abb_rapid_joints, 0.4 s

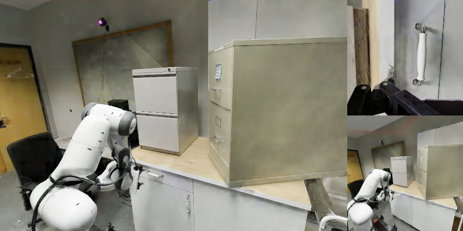R joints 2 36 28 -135 -142 112 64, 571 207 -51, 92 -12 -37, -38 -3 -93, 88. Camera -173 -551 640, 81 54 -24, 54 -84 -5
MoveAbsJ [1.8,35.9,27.7,-135.0,-141.8,111.9,63.6], vmax, fine, tool0;
g_MoveTo 88.4;

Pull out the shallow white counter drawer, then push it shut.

MoveAbsJ [2.0,35.2,28.5,-136.4,-139.1,108.9,63.7], vmax, fine, tool0;
g_MoveTo 88.0;
